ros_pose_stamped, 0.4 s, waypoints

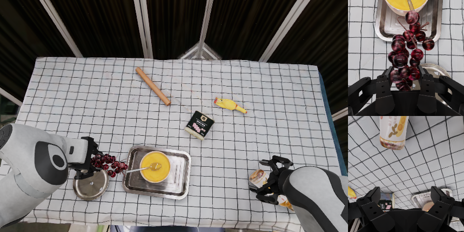R 325 -309 151, 24 42 -87, -89 46 -2, 85. L 353 234 111, 1 -33 -94, -100 -2 0, 39. Camera 250 -26 858, 36 0 -93, 4 -100 2
right_pose: {position: {x: 0.3248, y: -0.3094, z: 0.1512}, orientation: {x: -0.503, y: 0.827, z: 0.121, w: 0.221}}
right_gripper: {position: 0.0848}
left_pose: {position: {x: 0.3528, y: 0.2336, z: 0.1113}, orientation: {x: 0.704, y: -0.690, z: 0.121, w: 0.118}}
left_gripper: {position: 0.0394}

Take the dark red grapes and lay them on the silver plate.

right_pose: {position: {x: 0.2796, y: -0.4022, z: 0.1404}, orientation: {x: -0.462, y: 0.842, z: 0.128, w: 0.246}}
right_gripper: {position: 0.0845}
left_pose: {position: {x: 0.3172, y: 0.2877, z: 0.0815}, orientation: {x: 0.704, y: -0.689, z: 0.118, w: 0.121}}
left_gripper: {position: 0.0012}
